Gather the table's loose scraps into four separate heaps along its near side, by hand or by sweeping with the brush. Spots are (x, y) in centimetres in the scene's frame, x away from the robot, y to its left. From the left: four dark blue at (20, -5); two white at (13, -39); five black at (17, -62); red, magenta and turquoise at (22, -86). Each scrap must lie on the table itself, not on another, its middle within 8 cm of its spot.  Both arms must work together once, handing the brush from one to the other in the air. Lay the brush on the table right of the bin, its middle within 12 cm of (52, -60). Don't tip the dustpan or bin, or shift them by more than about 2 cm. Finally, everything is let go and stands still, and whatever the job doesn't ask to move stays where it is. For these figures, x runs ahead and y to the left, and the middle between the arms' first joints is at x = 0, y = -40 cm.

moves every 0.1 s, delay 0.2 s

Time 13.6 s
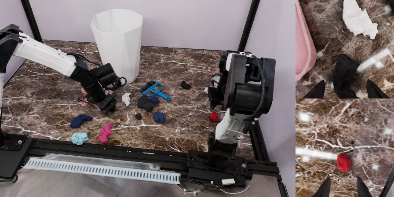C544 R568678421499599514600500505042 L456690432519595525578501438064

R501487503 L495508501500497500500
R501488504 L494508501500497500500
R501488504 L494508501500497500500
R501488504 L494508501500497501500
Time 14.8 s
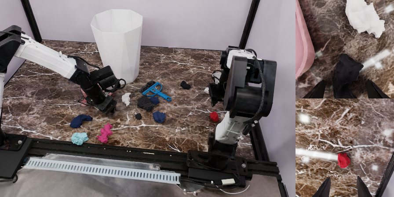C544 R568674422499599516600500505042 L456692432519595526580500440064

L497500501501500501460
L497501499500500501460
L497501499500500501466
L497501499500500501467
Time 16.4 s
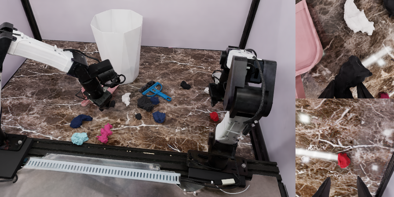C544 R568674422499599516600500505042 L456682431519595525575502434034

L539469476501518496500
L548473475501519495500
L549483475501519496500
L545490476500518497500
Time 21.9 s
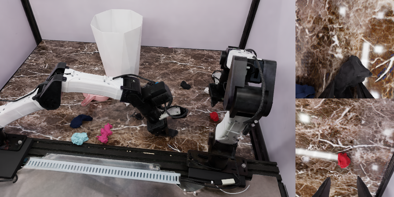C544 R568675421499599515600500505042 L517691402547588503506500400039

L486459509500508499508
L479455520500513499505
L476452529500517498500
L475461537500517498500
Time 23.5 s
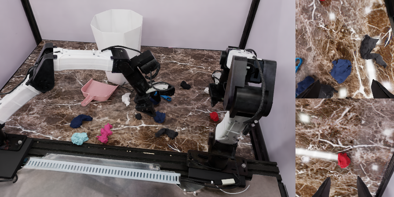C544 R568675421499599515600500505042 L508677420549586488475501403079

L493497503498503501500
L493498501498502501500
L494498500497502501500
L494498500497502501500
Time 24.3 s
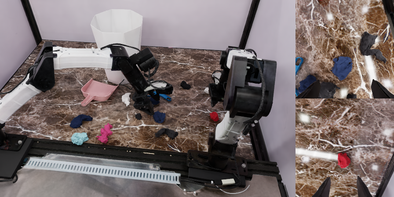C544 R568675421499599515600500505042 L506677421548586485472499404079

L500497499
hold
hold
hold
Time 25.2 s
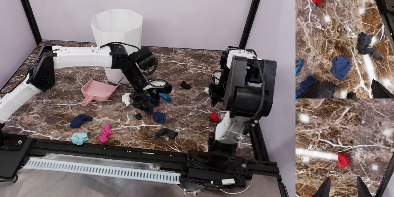C544 R568675421499599515600500505042 L506675421550584480466498406079

L509545497498506499500
L508544496498505499500
L505543497498504500500
L503543497498503501500
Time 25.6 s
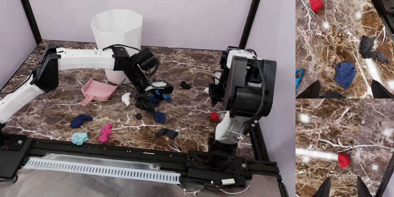C544 R568675421499599515600500505042 L510678422554581476459500409079

L502543497498503502500
L502542497498502503500
L501543497498502503500
L501541498498502503500
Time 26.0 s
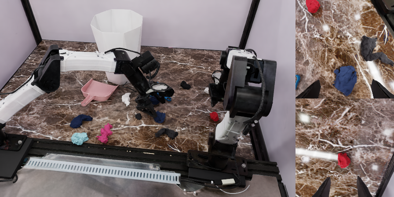C544 R568675421499599515600500505042 L511681421555579475457501410079

L501535498498502502500
L500531498
L500529499
L500528499
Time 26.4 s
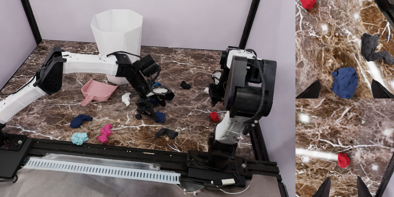C544 R568675421499599515600500505042 L511685421554580473455500411079

L499529499
L498527499499500503500
L497520500
L498509500
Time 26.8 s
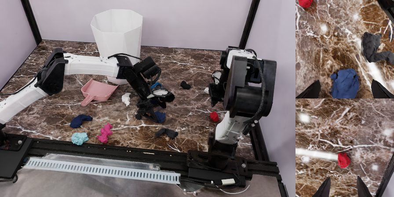C544 R568675421499599515600500505042 L512688421554579472455500411079

hold
hold
hold
L499500500500500501460
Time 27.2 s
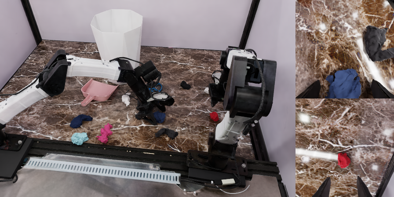C544 R568675421499599515600500505042 L511692421553580472455499411079

L499500500500500501460
L499500500500500501460
L499500500500499501460
L499500500500500501460
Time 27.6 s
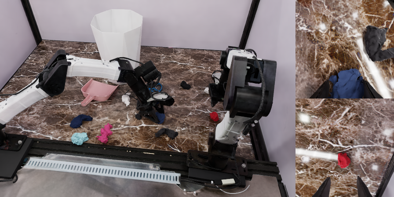C544 R568675421499599515600500505042 L511692421553580472455499411051

L499500500500500500460
R500500500500500500537 L494486502500499500504
R500500500500500500537 L489472504
R500500500500500500524 L485460505500498501500
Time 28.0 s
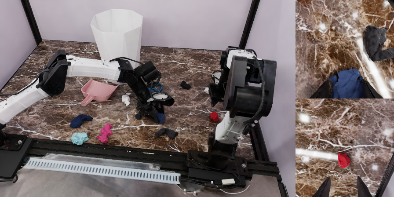C544 R568675421499599515600500505048 L511692421553580472455499411051

L474451507500497501500
L467444507501496499500
L465439507502496497500
L465440507503496494500
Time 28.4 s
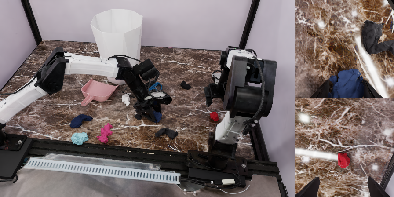C544 R568675421499599515600500505078 L506690421549582471456495410051

L466447507504496492500
L463459506504496493500
L463466507504496493500
L464469507504496492500
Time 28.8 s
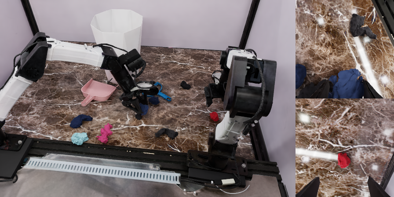C544 R568675421499599515600500505078 L492680422548583472460492409051

L464471507505496492500
R503500504500498500500 L463472506505497491500
R506500507500497500500 L464472506505497491500
R509500510500496499500 L464475506505497491500
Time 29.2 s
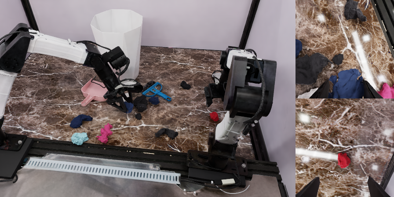C544 R568675421499599515600500505078 L478678423549583474464492407051

R513497516501494499500 L464477505504497492500
R515494523502492499500 L463479504504497492500
R517491528504491499500 L463480503504498492500
R517492529504490499500 L461481502504498492500
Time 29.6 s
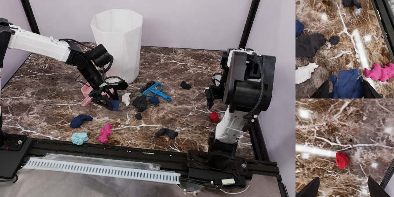C544 R570677421499599510600501507078 L464676424551583477468493405051

R516492528504490499500 L461481502503499492500
R516492528505490499500 L461483501503499493500
R516492529505490500500 L461484500503499494500
R517492528505490500500 L459487498502499494500
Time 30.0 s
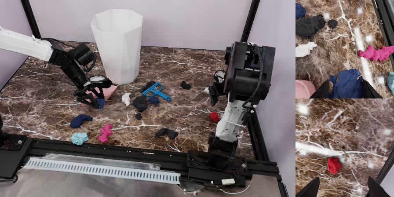C544 R574677426498600508599500514078 L450675425553583480473495404051

R517492529505490500500 L458488497502499495500
R516493528504490500500 L456490496501499496500
R516493527504490500500 L454492495501499497500
R516493527504490500500 L454494493
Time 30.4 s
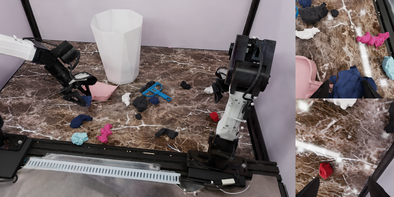C544 R579677432498600507598501522078 L437673427556581484477498403051

R516493526504490500500 L453495492500500498500
R516493526504490500500 L453496491499501498500
R516494524503490500500 L454497490499501498500
R516494523502490500500 L453498489499501499500
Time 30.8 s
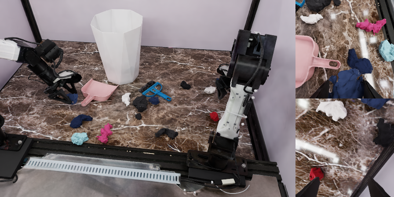C544 R583678438498600508596500529078 L423671428558581488481499402051

R515494522502490501500 L453499487498501499500
R515494521501491501500 L454500486
R515494520501491501500 L455505485498502498500
R515494520501491501500 L456509483498503498500
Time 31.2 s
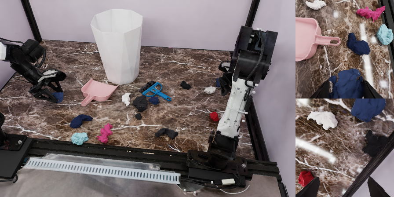C544 R588678445498600508593499537078 L408671430558581492486500401051

R514494519501491501500 L458511482498503498500
R514494519501490501500 L467518483499503498500
R513494518501491501500 L477524484499504497500
R512494516501492501500 L485528484498504497500
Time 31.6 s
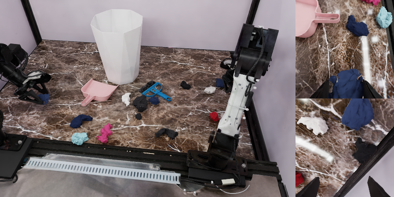C544 R592678450497600507590499543078 L393674430558581494491499400051

R510494513501493501500 L489525489499503497500
R509494511501494501500 L495520495501503497500
R508494509501495501500 L499516497502502497500
R507494508501496501500 L503515497502502497500
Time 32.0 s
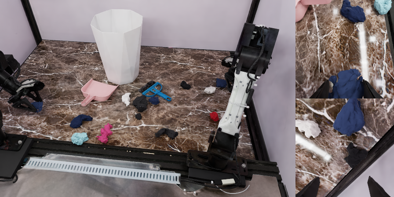C544 R595678454497600506587499549078 L387682426559581491490496401051

R506495507501496501500 L503513496
R505494507501497501500 L503511497
R505494507501497501500 L503509497
R505494507501497501500 L503509496
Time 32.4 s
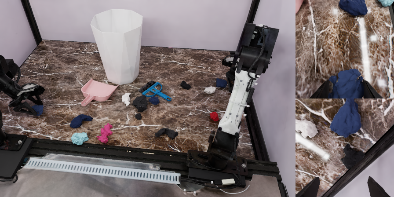C544 R597679456497600505585500552078 L386687426559580491488498401051

R506494506501497501500 L503509495
R505495505 L503506495
R504495504 L503503495
R503495503 L503501495
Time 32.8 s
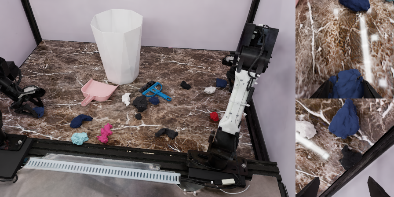C544 R597679457497600505584500554078 L386690427559580492488499401051

R503494503 L503500494
R503494504 L503500493498500498500
R503495503 L503500494
R501497502 L502499496
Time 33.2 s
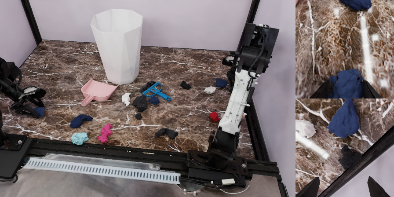C544 R598678457497600505584500554078 L386690427559580492488500401051

L502499497
L501499498
L501499498
hold
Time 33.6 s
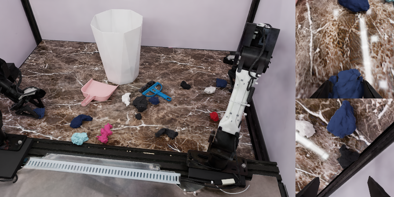C544 R598677458496600506584500555078 L387690426560579492488499401051

hold
R501511507498507498500 L500499500500500500514
R502522513495513497500 L500499500500500500514
R501530512493515496500 L500485500500500500512
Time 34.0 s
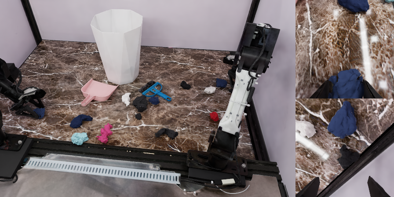C544 R598677458496600506584501555078 L387690426560579492488499401051

R502531509494514495500 L500474500
R499524505496511494500 L500466501
R501516506499509494500 L500466503
R501511505500506495500 L500477500
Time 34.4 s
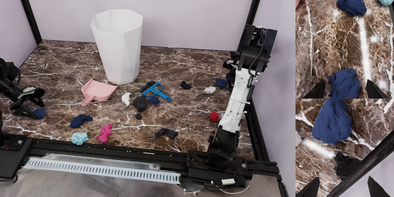C544 R599686460496600499589504545078 L387687425560579492488499401064

R500514502499504496500 L500482497497500500500
R499515500499502497500 L500484498
R498515500499502497500 L500483501
R497515499499501497500 L500483503
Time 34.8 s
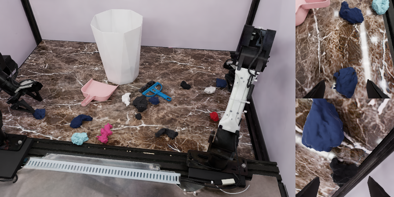C544 R600688461497600500592503540078 L387680425560579492488499401064

R497514499498501497500 L500484503
R497514498498501497500 L500485503
R497514498498501497500 L500485503
R497513498499501497500 L500486503
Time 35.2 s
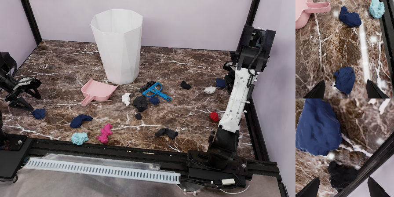C544 R600690461498600500592502539078 L387677425560579492488499401064

R497511498 L500489503
R497509498 L500492504
R497508499 L500494504
R497507498 L500494505
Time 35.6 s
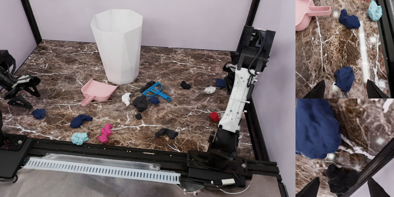C544 R600692461498600500592502539078 L387674425560579491488498401064

R497508498 L500495505
R497506498 L500495506
R498503499 L500496505
L500497503
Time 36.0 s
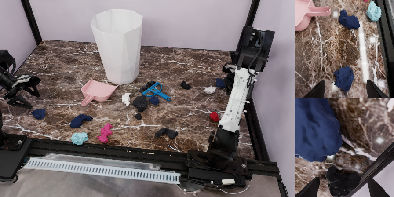C544 R599693461499600499592501539078 L387674425560579491488498401064

hold
hold
hold
hold
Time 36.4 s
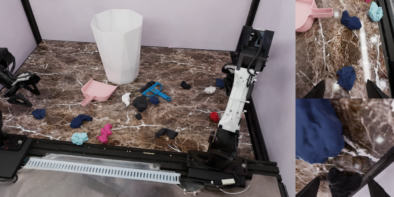C544 R599693461500600499592501539078 L387673426560579492488499401064

R500501499499500500460
R500501499499500500460
R500501499499500499460
R498502498499500501460
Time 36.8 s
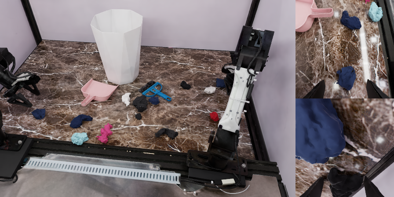C544 R599693461500600499592500539055 L387673426560579492488499401064

R498502498499500501460
R498502499499500501460
R499502499
R499502499
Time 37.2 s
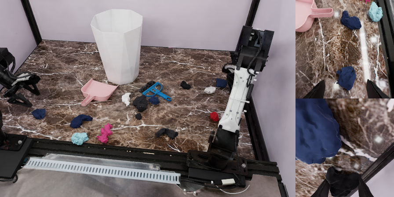C544 R600693461501600499592499538044 L387673426560579492488499401064

R499502498
R499501499
R499501499
R499502499
R497480497499500500504
R495459496
R483446486500502500500
R474435481502503499500
R467440475504504498500
R463448472505504498500
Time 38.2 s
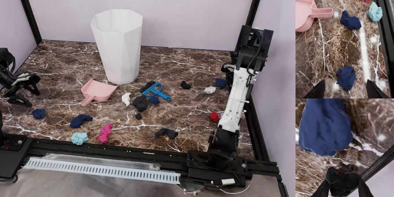C544 R597689459499600494592503538044 L387673426560579492488499401064

R465462472504504498500
R467475471503505499500
R467480473504505499500
R468481474505505498500
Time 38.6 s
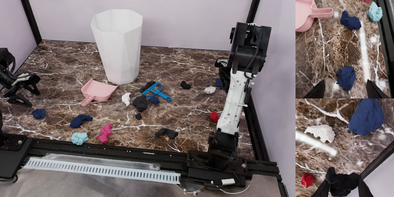C544 R585678450500600494593502537044 L387673426560579492488499401064

R468481477507505498500
R468481480508505498500
R470484482508506498500
R469485482508506498500
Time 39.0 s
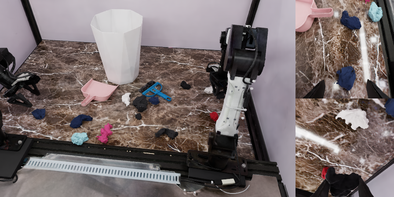C544 R573677439499600491594504535044 L387673426560579492488499401064

R468487482508506498500
R468487482508506498500
R468488482508506499500
R468489481508507499500
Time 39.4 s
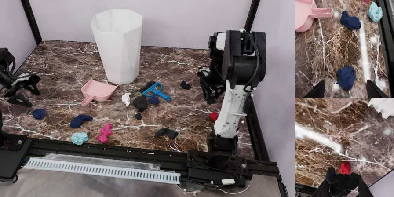C544 R562676431500600491594503533044 L387673426560579492488499401064

R468490481507507500500
R467493480507507500500
R467496480507508500500
R468499479507508500500
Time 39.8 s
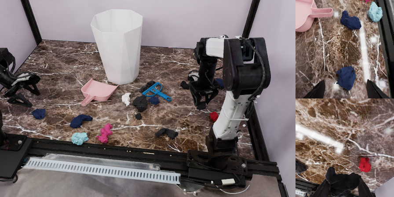C544 R551675423501600493595501532044 L387673426560579492488499401064

R470507483507508501500
R472513488508509502500
R475518492507509502500
R481511499508508503500
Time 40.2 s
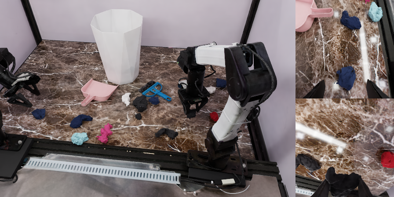C544 R540678413503600492595499530044 L387673426560579492488499401064

R487511507509506503500
R492512511508505504500
R495515510507504503500
R495514510506502503500
